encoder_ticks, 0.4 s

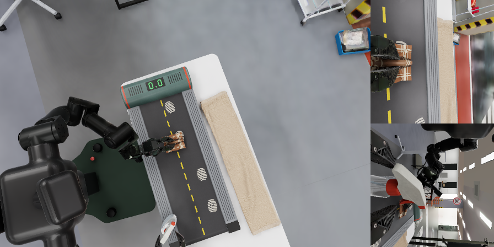R joints 95 -106 -43 -79 -97 -56 87, 336 -287 246, -2 100 -5, 100 2 0, 70. L joints -5 30 -34 -128 59 40 65, 455 105 104, 80 2 -59, 2 -100 0, 12. Camera 490 21 1477, 4 12 -99, 97 -25 1
3126,838,1560,1149,942,1411,3040,70,1989,2384,1665,596,2722,2502,2783,12

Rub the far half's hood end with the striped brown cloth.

3126,838,1560,1149,942,1411,3040,70,2018,2476,1750,594,2766,2479,2706,0
